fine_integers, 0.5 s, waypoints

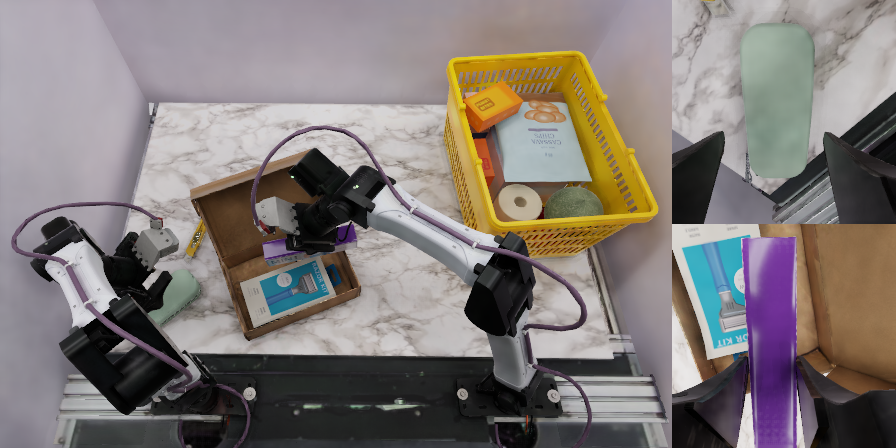R 271 100 168, 0 56 -83, 97 20 14, 37. L 193 419 107, 31 -34 -89, -73 -68 0, 80. Camera -131 38 983, 48 0 -88, 0 -100 0
27064,9968,16821,-16651,-21284,-6584,3652,19337,41855,10749,26392,-11476,6394,7976

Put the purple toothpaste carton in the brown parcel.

26159,13171,16831,-14644,-22073,-6466,2498,19326,41857,10747,26403,-11479,6400,8060
